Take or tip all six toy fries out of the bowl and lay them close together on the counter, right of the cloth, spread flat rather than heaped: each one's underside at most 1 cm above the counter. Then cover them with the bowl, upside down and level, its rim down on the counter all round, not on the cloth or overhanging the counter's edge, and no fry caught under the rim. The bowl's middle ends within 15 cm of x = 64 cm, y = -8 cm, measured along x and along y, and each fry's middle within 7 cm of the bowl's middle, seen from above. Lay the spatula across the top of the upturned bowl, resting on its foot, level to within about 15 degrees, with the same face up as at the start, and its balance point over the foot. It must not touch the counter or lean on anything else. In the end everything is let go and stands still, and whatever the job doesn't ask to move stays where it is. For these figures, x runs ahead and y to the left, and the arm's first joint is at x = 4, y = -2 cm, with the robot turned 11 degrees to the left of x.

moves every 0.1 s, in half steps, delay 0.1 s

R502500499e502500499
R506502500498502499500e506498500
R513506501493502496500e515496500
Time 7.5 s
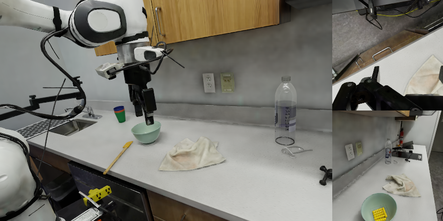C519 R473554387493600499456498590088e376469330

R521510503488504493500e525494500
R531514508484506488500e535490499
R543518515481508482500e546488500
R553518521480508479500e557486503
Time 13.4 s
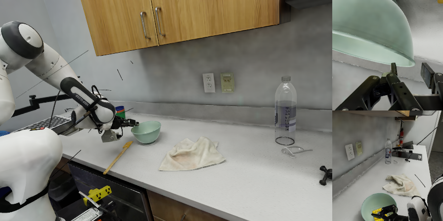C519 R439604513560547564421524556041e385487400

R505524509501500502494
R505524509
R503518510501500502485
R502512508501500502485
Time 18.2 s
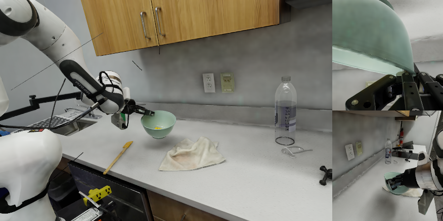C519 R470583486568556547445496584006e402470376

R549486460509520516494
R549488460509518516494
R553488459509520518494
R565490449512524522494
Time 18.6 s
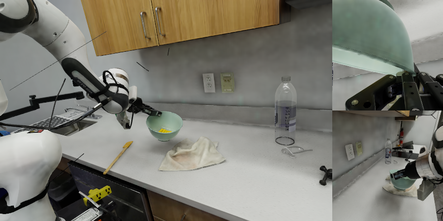C519 R479582478569559542455489589006e406469372

R556488460509520518494
R557486460511520518494
R559486457511522518494
R567486451512524520494
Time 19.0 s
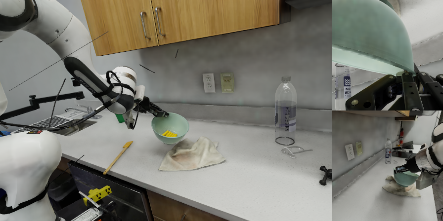C519 R488582470568563537467482593006e408468369

R553488465509518516494
R555486465509518516494
R560486461509518516494
R570486454509520518494
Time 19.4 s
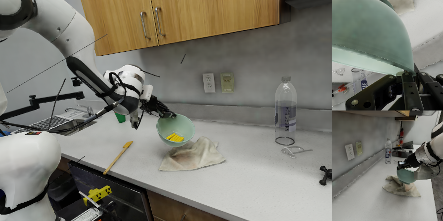C519 R496582463567567531480476595006e411468367

R555486466508514514494
R560488467508514514494
R565492466509518516494
R576494461509520518494
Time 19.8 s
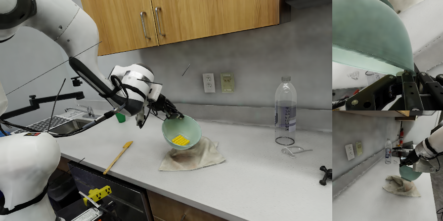C519 R504581455565571527492471595006e413468366

R566494470508516512494
R573498470507516511494
R577502471509518512494
R589506468510520514494
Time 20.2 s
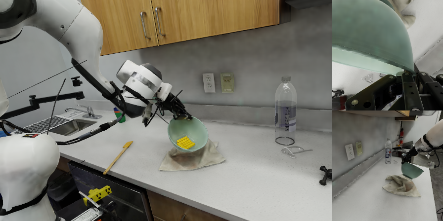C519 R513582448561576523506467594006e414469366

R573504480506512509494
R575506480506514509494
R579504479509516510494
R590504474509520512494
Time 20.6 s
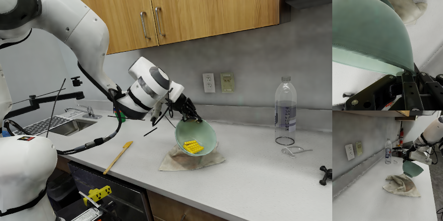C519 R522584441557580519519464591006e417470368

R582500480508514508494
R587500478508516508494
R593502477508518508494
R602506470509522510494
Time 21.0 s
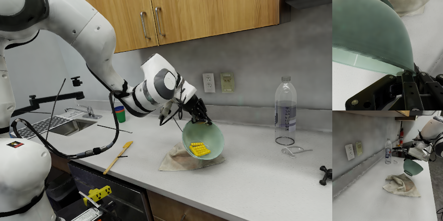C519 R530585435553583518531462587006e421471368

R585506479504516507494
R585508477505516509494
R589510476506518513494
R597512470509522516494
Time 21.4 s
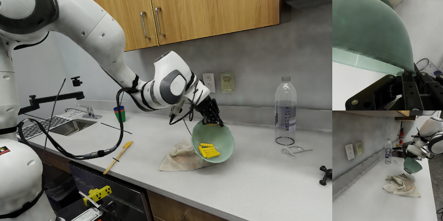C519 R540586429550585516542460582006e426473369

R601522460513522517494
R598532455517520516494
R583536463518516514494
R570546460525512514494
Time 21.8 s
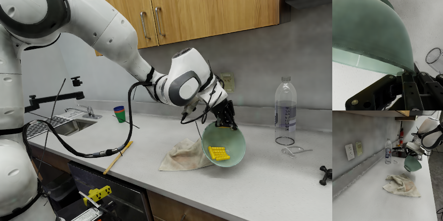C519 R551588421544588517554459573006e433475367

R558552462532510512494
R550544464536506511494
R548534464538506508494
R546520471535506505494
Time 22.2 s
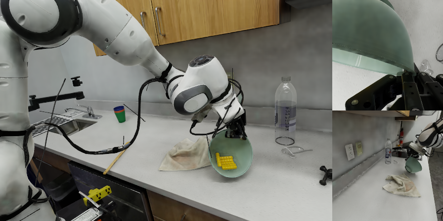C519 R555595413538588528561453564006e440478362

R542512478534504503494
R538508486532504504494
R534504489533504506494
R534502489533504506494
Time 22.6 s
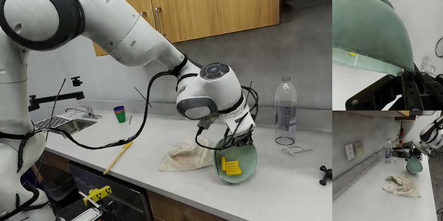C519 R558596408537584539564446556006e445479353

R534500487533502508494
R534498487533502506494
R534498487533502506494
R532498487535504505494
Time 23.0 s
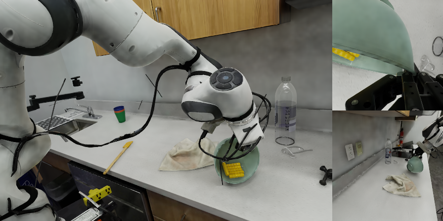C519 R559596404534580550566442548006e447480347

R532500487535504505494
R532500489535504505494
R533500491533504506494
R535500499532506504494
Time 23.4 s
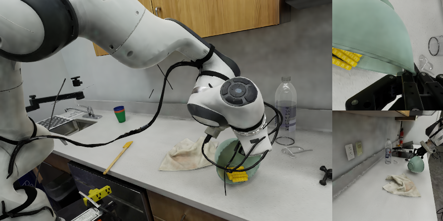C519 R559595401532574559568439540006e448481341

R535500505530508504494
R534500511530508504494
R535500515530510504494
R535500515530510502494
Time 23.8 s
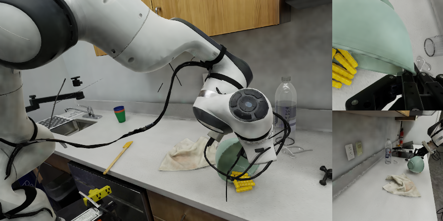C519 R560595400531568566570437532006e450483338

R535500513530510502494
R536502509532512502494
R538504502534514501494
R544508486540518502494
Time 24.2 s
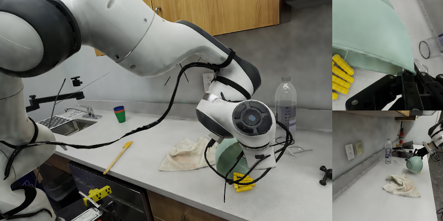C519 R561595401533562572572435523006e452485334

R546510471547520504494
R549512458549522503494
R548514456548522502494
R547512460544522501494
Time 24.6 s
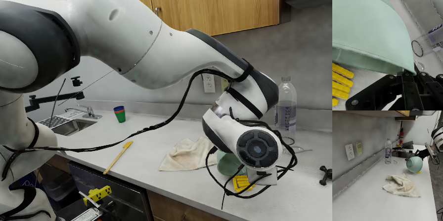C519 R563596397537549579575434506006e454489328

R541508476533516499494
R539508483527516499494
R536506488525514500494
R534506487525514500494
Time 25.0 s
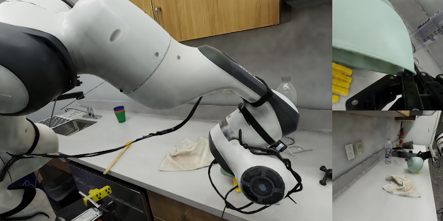C519 R565598393541539582576435493006e456493321

R533506483525514500494
R534508478524514498494
R533510477524516498494
R532510481522514498494
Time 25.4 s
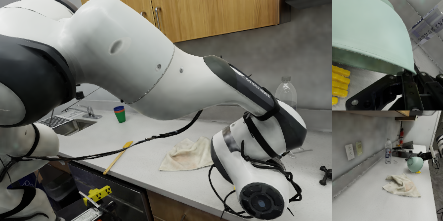C519 R566598391544533584575436486006e456495319

R530508488518512499494
R529506492514510498494
R528502495510508499494
R528502497510508499494
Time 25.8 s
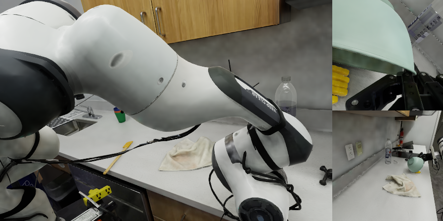C519 R566599389546529584575436481006e457497316

R528502495508508500494
R524506496508506500494
R516508498504504499494
R510506499
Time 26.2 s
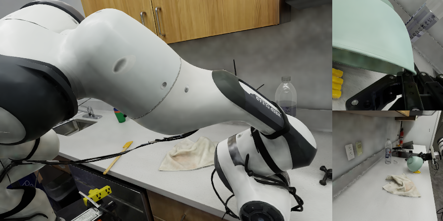C519 R569599389548526584574437477006e458499316

R504504499
hold
hold
hold
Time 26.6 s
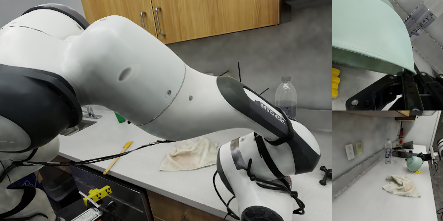C519 R570599389549525584573437475006e459501315

R496500501
R496500501
R496500499
R498500499
R497498497
R498496499
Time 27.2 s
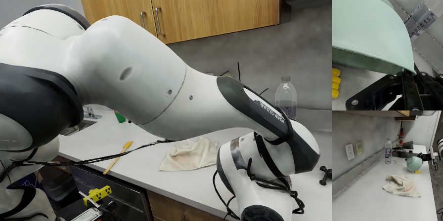C519 R570600389549525584574437476006e459500315

R498496499
R496498499
R496500501
R494502502
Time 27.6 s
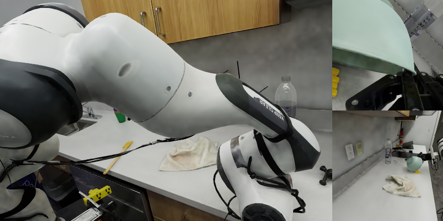C519 R570599389549525583573436477006e459500316

R494502502
R494502502
R496502499
hold
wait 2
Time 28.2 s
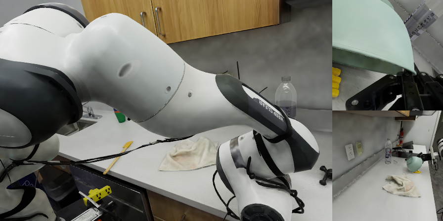C519 R570600389549526583573436476006e459500316

hold
R491506496514508498494
R483514490526514495494
R475524484533520491494
R471532479536524488494
R475536478539526485494
